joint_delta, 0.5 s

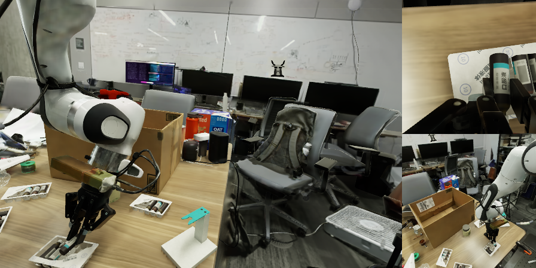R joints 3 25 -3 -138 16 136 -9, 355 34 62, -45 16 -88, 11 99 13, 17. Camera 27 -302 449, 95 17 -27, 20 -97 9

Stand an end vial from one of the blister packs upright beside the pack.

R620386417368405635850483
